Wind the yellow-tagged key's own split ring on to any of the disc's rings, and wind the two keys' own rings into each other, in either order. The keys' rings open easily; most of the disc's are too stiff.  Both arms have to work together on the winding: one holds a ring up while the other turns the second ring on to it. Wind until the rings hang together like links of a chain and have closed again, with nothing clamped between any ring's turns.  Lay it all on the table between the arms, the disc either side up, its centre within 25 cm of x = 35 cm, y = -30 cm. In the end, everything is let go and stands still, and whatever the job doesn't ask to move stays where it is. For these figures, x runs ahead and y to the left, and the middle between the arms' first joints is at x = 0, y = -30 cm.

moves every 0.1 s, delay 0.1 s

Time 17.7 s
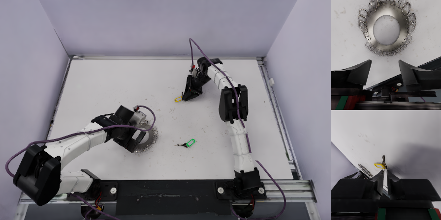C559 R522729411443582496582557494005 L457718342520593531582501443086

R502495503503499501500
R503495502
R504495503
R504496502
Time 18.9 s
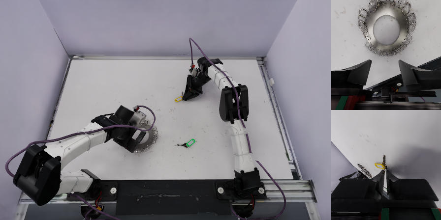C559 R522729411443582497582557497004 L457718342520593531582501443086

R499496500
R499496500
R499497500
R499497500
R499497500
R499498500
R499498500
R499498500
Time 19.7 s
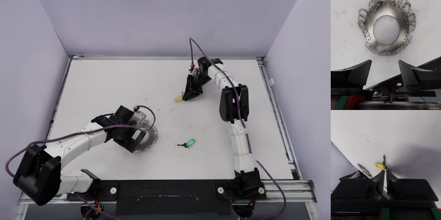C559 R523729411443582497582557497004 L457718342520593531582501443086

R499498501
R499498501
R499498501
R499498501
R499498501
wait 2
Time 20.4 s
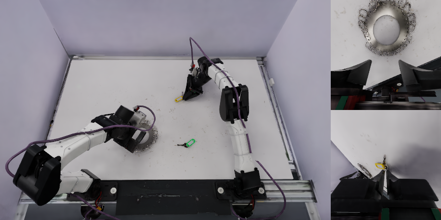C559 R523728411443582497582557497004 L457718342520593531582501443086

hold
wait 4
R500499500
R500497500
R499496499500500496498
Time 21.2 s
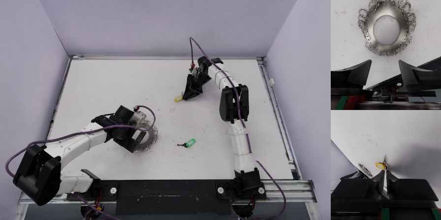C559 R522728411442582497582558497004 L457718342520593531582501443086

R499495498500500491498
R499496498500500486498
R500500496499500482498
R498509491497499480498
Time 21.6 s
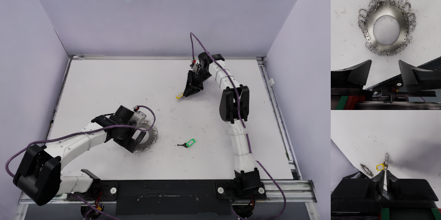C559 R523721414445584502584555498004 L457718342520593531582501443086

R498522486493499478498
R501535483490500481498
R505541483488500484498
R508539482487500487498
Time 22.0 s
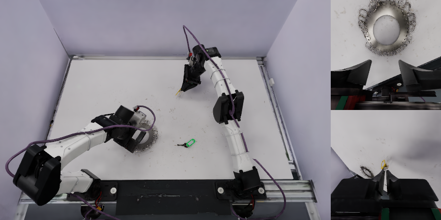C559 R520717414456590504590544501004 L457718342520593531582501443086

R507531488491500490498
R504528493494500492498
R502528495494500493498
R501527495495499494498
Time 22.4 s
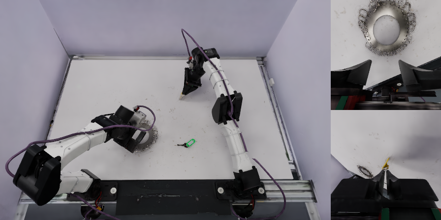C559 R521718412459591501591541498004 L457718342520593531582501443086

R501524495495499495498
R502524495495499495498
R504524496495499495498
R504524497496499495498
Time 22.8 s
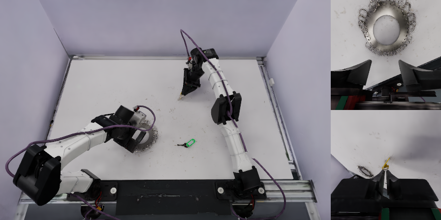C559 R520718412459591501591541498004 L457718342520593531582501443086

R505524497496499495498
R504524498496499495498
R504515494494504499498 L507498504501499499460
R502506491491509503498 L515495509502499499460
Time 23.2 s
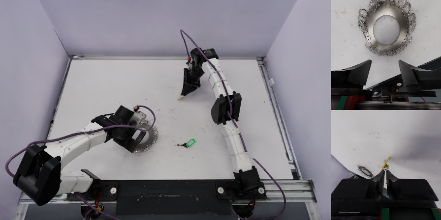C559 R520718411459591500591541497004 L457718342520593531582501443080

R501497488488514506498 L523492514503498498460
R501488487488517509498 L527489519505497497473
R502482493493519510498 L528488521506496496478
R496466507502520515498 L527489520506496497489
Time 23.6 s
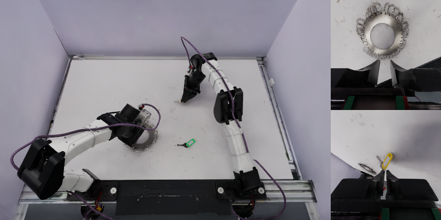C559 R521723402458590486590538477003 L464717345521592532582501443022

R491459509503521518498 L527489520505496497500
R489458505502521519498 L527489520505496497500
R487461503500520520498 L526489520505495496500
R488464500499520520498 L526489520506495496500
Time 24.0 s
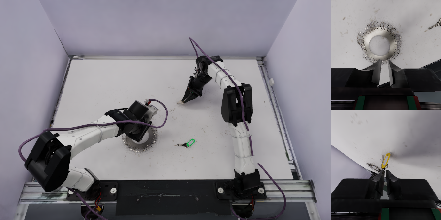C559 R520718400447585492579545459003 L472714350522591536583501445020

R488464500498520520498 L527494520506495496500
R489464500498520520498 L528498521506496497500
R489463498499520520498 L528502521506496497500
R490465496499520520498 L528504522506496496500
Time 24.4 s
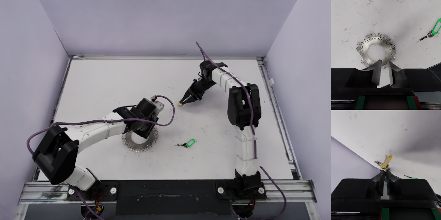C559 R518716397438578496566549443003 L478714353523589539584502446020

R490467494499520520498 L528503522507495496500
R490468495499520520498 L529502523507495495500
R491469497500519519498 L528500522507496495500
R492469499500517518498 L526499521507496495500
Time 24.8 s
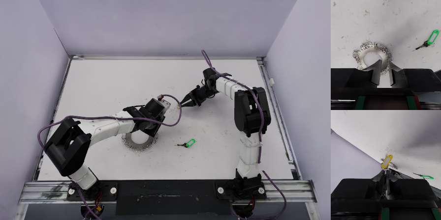C559 R516714391430571503547550427003 L486717357523588542586502448020

R492469501502514517498 L522499519506496496500
R494471504504510514498 L516497515505497497500
R495473503504508513498 L514497513504497497500
R496474502504506511498 L511497512504498497500
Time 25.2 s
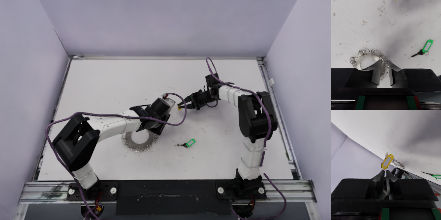C559 R515712389425565512530550419003 L491719361524586546587502450020

R497475499503505511498 L512497512504498497500
R497475497503505511498 L513498512504498498500
R496476496504505511498 L513498511504498498500
R496476495504505510498 L514498511504498498500
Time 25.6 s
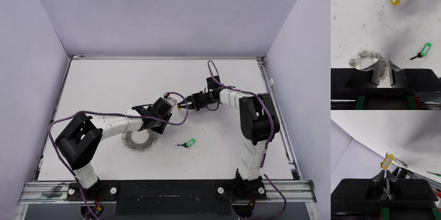C559 R515712388423562515523549416003 L493719362525585547587502451020

R496476498505503509498 L510498509504498498500
R496476500506501508498 L507497509503498498500
R495477500506499507498 L505496508503498498500
R496480498506498506498 L504496507503498498500
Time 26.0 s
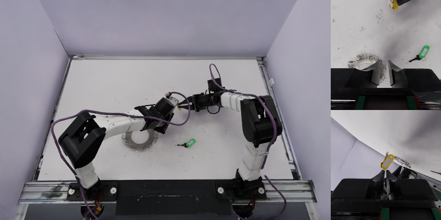C559 R515711388422560519517549415003 L495720363525584548587502451020

R496481496505498506498 L504496507503498498500
R496481496505497506498 L504496507502499498500
R497482497505498505498 L503497505
R497487499504498503498 L503498504
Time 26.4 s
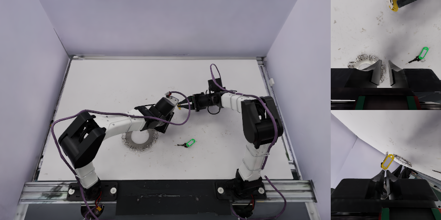C559 R515708388420557520516552416003 L496719364526583549588502452020

R499494499 L501499502
hold
R500504499
R500504499
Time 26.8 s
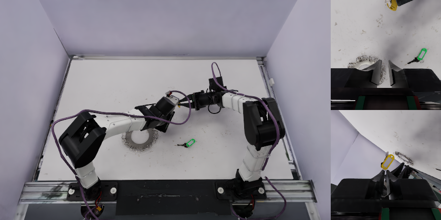C559 R514705387419554520516554418003 L496719365526583550588501452020

R500504499
R500504499
R500504499
R500503500
R501503500
R501503500
R501503500
R501503500
R501503500
R501503500
R501503500
R501503500
R501502500
R493504498499502493498 L486499493500500500494
R485505496497504486498 L473498487500500500494
R485503497498504487498 L474498486
R483498499498506484498 L466495482
R485493505499508482498 L465492482
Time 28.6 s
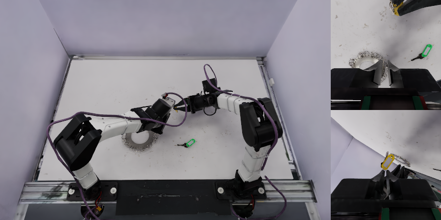C559 R509710383426565517523548415003 L491718362525583550588501453015

R490490508500508485498 L469497482
R486489505500508483498 L466497481
R487493503499510481498 L465498479
R490493504499509485498 L468503480499502502500
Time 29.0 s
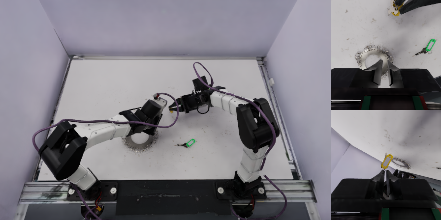C559 R504710383437575518527543414003 L483716359526582551589501454015

R487494503499509483498 L465501478499502501500
R489500503497511480498 L463500477499503501500
R493501505497510483498 L467505478497503502500
R495505503497509483498 L464504476497503502500
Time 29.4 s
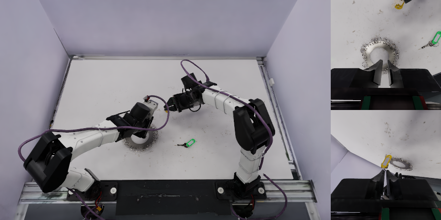C559 R498707382449584520530539413003 L474715355526581553589501455015

R502511502496510482498 L464505474497504502500
R505509505498509485498 L467510474496504503500
R501507504499508484498 L477509478496504503500
R501507502499508483498 L490509485496504503500
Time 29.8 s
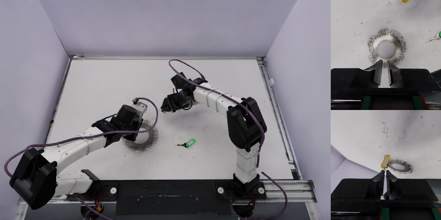C559 R496710381463591519532531410003 L465713352526580554589501455015

R499507504499509481498 L494513486495504503500
R499509503498509479498 L493513487495503503500
R506514498497508482498 L494512488495503503500
R513517495496507486498 L494511489496502502500
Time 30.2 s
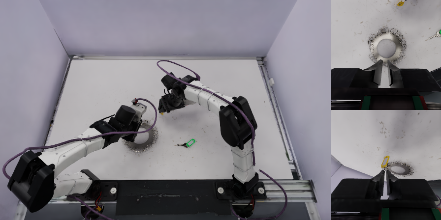C559 R493712381477596518533525409003 L464713351527580553588501453015

R519518492496506490498 L496507492497501502500
R518517492497506492498 L497503496
R517518491497505493498
R515515492498504494498 L501498501
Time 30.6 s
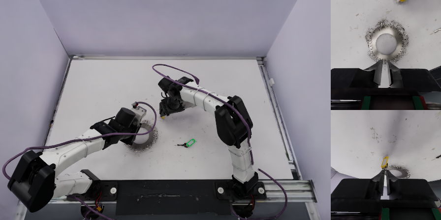C559 R496717378485598514533518407003 L463716348526583549588502452015

R512511494499504496498 L501498502
R511511495499503496498 L501498502
R509508497500503497498 L501498502
R507505499501503497498 L501498502
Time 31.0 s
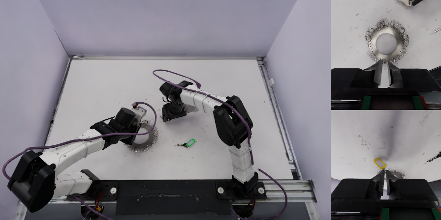C559 R499722374489599508533511406003 L463716348526583549588502452015

R507506498501503497498 L501498502
R507506498500503497498 L501498502
R507505498501503498498 L501498502
R506504498501503498498 L501498501
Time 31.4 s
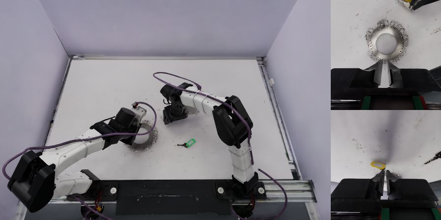C559 R500725372491599507533509406003 L463716348526583549588502452015

R505503499501503498498 L501498502
R506502498501503498498 L501498501
R507504496501503498498 L501499501
R509506494500503497498
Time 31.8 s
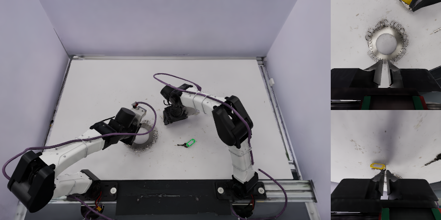C559 R500725372490599507533510406003 L463715348526583550588502452015

R509508493500503497498
R509508493499503496498
R509507494499502496498
R509507494498502495498
